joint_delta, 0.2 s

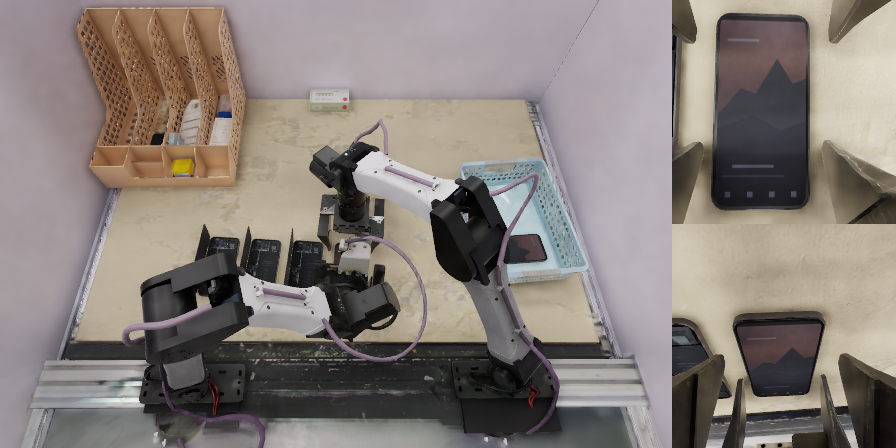R joints 42 131 108 -69 2 48, 289 -11 36, -1 -4 -100, -10 -99 4, 88. L joints -73 104 50 -9 -49 -56, 202 -3 19, 79 -7 -60, -9 -100 0, 88. Camera -111 33 859, 48 -1 -88, -2 -100 1

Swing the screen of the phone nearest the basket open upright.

R498513484530500498501 L500516492467539501459
